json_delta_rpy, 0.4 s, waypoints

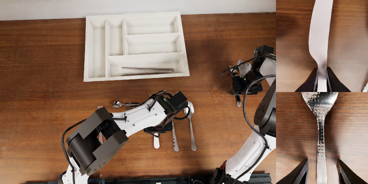R 352 -397 13, -2 1 -100, -2 -100 -1, 41. L 213 -44 15, -1 2 -100, 1 -100 -2, 13. Camera 18 28 898, 37 -1 -93, -3 -100 0

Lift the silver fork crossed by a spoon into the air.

{"right": {"position": {"x": 1.3, "y": 2.6, "z": 0.2}, "rotation": {"roll": 0.5, "pitch": -0.3, "yaw": 0.1}, "grip": 0.00}, "left": {"position": {"x": 0.7, "y": -1.0, "z": 0.0}, "rotation": {"roll": -0.1, "pitch": -0.1, "yaw": 0.0}, "grip": 0.39}}
